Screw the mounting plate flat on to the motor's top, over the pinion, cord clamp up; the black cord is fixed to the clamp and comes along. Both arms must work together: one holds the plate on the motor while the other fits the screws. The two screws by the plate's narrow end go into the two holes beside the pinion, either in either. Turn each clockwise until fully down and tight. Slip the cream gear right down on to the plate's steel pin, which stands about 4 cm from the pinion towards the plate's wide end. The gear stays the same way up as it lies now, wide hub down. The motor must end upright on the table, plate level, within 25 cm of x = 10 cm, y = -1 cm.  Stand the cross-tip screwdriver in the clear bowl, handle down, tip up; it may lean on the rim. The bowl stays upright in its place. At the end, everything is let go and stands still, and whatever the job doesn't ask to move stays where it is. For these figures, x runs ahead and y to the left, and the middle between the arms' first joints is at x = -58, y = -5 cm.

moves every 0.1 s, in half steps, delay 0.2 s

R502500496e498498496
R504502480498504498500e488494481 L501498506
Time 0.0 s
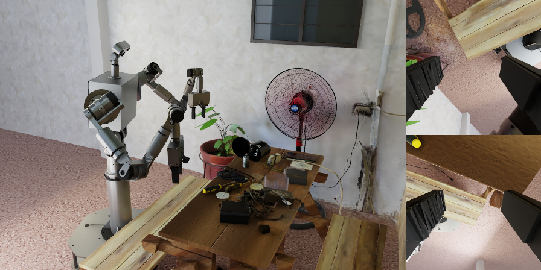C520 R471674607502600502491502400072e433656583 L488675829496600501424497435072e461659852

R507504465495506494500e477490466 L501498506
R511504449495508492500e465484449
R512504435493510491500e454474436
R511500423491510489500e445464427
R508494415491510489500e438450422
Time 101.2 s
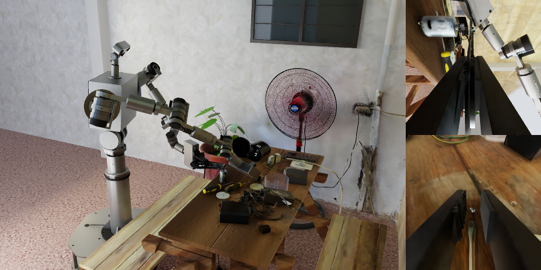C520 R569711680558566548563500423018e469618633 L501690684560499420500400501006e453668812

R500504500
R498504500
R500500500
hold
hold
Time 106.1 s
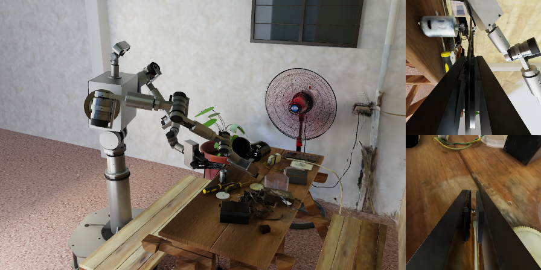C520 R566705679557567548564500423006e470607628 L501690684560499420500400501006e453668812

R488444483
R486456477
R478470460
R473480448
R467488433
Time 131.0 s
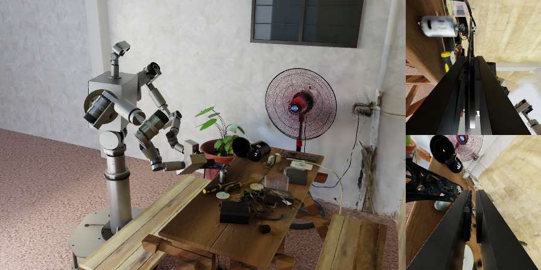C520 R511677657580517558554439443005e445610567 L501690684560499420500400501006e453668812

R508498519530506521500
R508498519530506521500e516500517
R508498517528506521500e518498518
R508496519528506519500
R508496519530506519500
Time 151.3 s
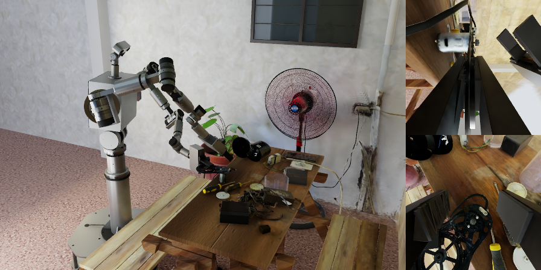C520 R528680678558573537553501416060e463570609 L508698686560499420499400501006e457664808

R483498468504466496500
R481500466502466498500
R481500468502468498500
R483498470504466496500
R481500470504466498500
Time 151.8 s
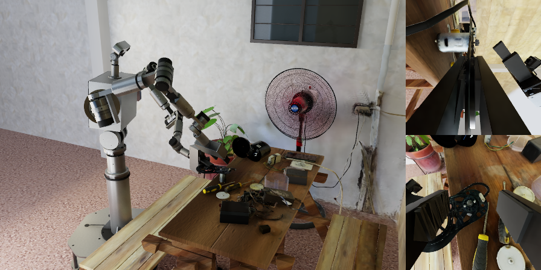C520 R521679670542570559581502441060e459568600 L508698686560499420499400501006e457664808

R483504468502468498500
R483502472502466496500
R481512470507476493500
R483518470514484495500
R483526470522498494500e493560444
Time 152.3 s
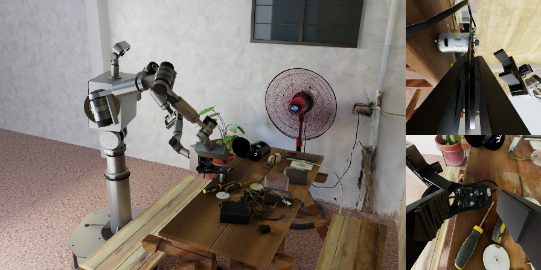C520 R516679663525565572595499468060e458574593 L508698686560498420499400501006e457664808

R485534471527512489500
R481538472529516491500
R483538473531516493500
R488540475524520496500
R492536481514526497500
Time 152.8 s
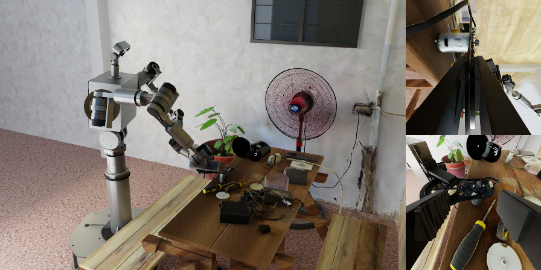C520 R512687656534542584593499464060e454591578 L508698686560498420499400501006e457664808

R493532487506532497500
R497524492504536500500
R498520496504536502500
R498522496502534502500
R499520494502534502500
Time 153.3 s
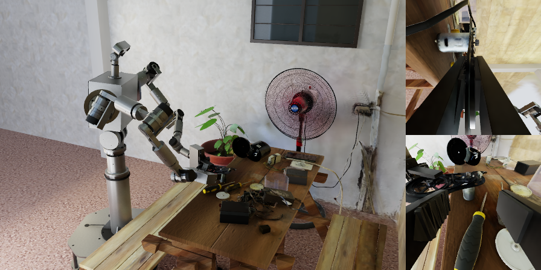C520 R511693653557535575580498440060e447605570 L508698686560498420499400501006e457664808

R496520496502534502500
R496516498504524502500
R494514499502514502500
R498506500500506500500
R498504500
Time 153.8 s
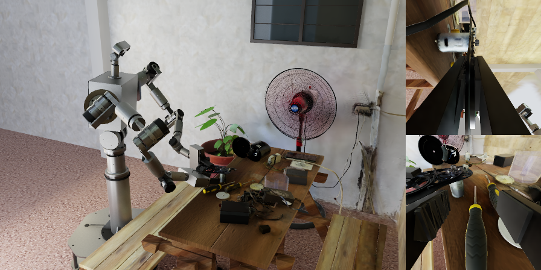C520 R512698652576533556560499420060e442617566 L508698686560498420499400501006e457664808

hold
hold
hold
R502504502504500496495
R504510502509500489495
R502516502511498485495
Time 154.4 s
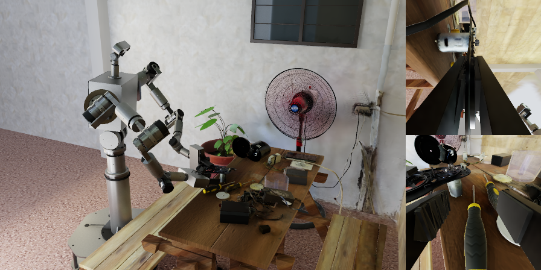C520 R512698652577531556559500420057e442620568 L508698686560498420499400501006e457664808

R502520504510498483495
R502524504511498487495
R500526502509498489495
R500530500505500493495
R500534502
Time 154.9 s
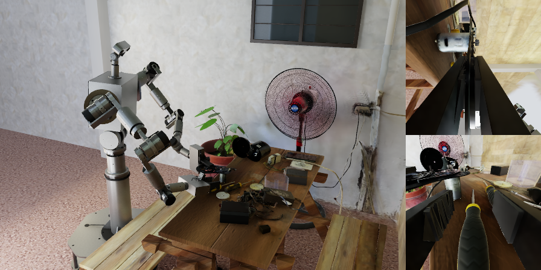C520 R513702652579516560560499420049e442630571 L508698686560498420499400501006e457664808

R500524502
R498516500
R500508500
hold
hold
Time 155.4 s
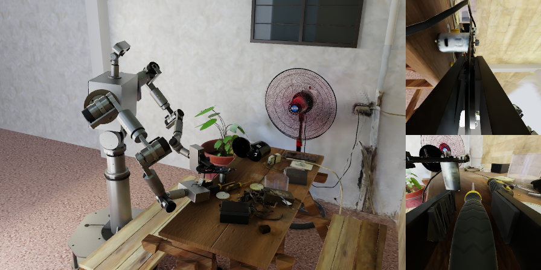C520 R513709653579513560560500420045e441636575 L508698686560498420499400501006e457664808

hold
R500500500500500500460
R500500500500500500460
R500500500500500500471
R500500500500500500471
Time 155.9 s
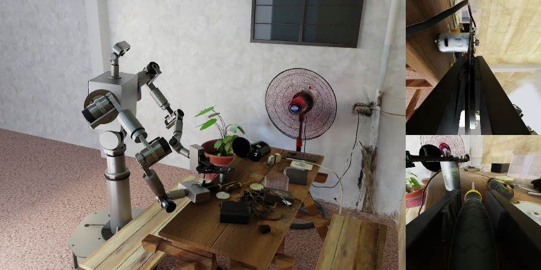C520 R513709653579513560560500420030e441636575 L508698686560498420499400501006e457664808

R500500500500500500471
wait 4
R494490497
R489480491
R484476479
R481472472
R483470472
R485472471
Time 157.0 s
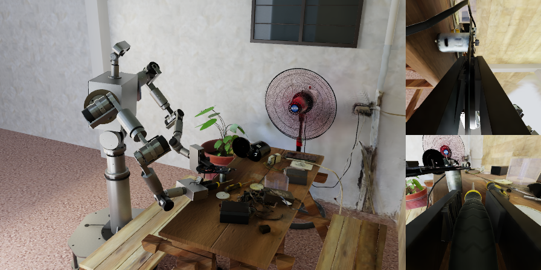C520 R510704650579513560561500420030e441632572 L508698686560498420499400501006e457664808

R495460474496494502490
R506446479494490505490
R514424479494490505490
R518414478492488505490
R520418480492488503490
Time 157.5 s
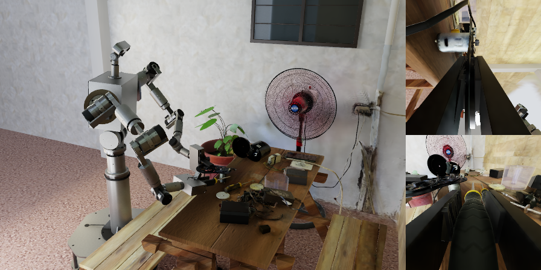C520 R508692643575519564565501424030e439616564 L508698686560498420499400501006e457664808

R519426484494488505490
R519440488490484505490
R521446492488482503490
R520458498488480503490
R522468500486480505490
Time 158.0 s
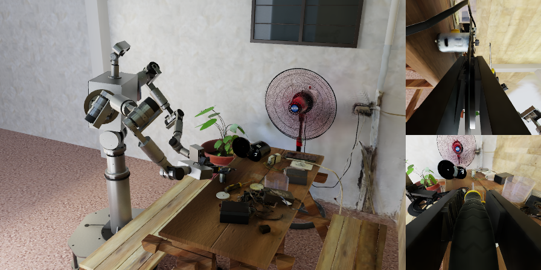C520 R512675639563529572575500434030e437593561 L508698686560498420499400501006e457664808

R522470502484478506490
R522470504486478505490
R522472504486478503490
R520474504486478505490
R521474506486478505490
